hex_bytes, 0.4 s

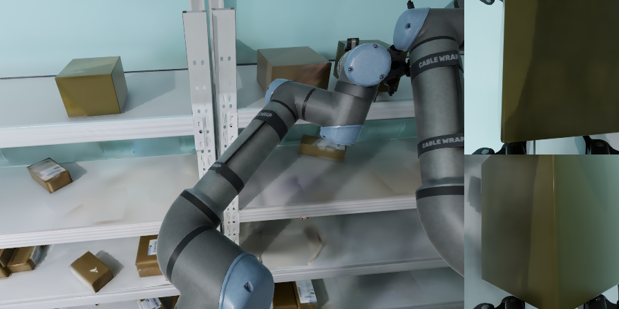R 454 265 831, -21 75 62, -3 -64 77, 48. L 312 265 820, 23 32 92, 1 94 -33, 47. Camera 696, -1 55 83, 100 2 0

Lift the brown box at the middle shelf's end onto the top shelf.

7E67CD84D8008008007537F9852826800800800789
